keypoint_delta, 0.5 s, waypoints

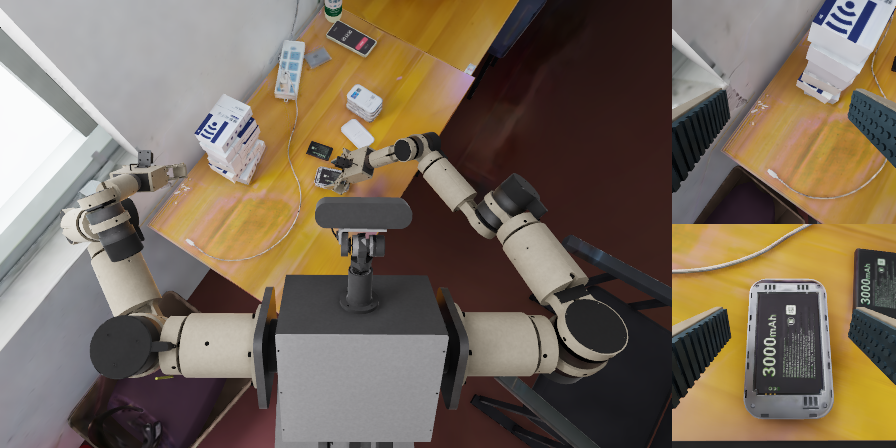R -6 1169 517, -59 80 14, 22 0 97, 75. L -398 924 428, -1 82 57, 100 -1 3, 76. Camera 1215, 1 95 30, 100 -1 0

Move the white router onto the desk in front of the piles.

R503513500501500504499500495
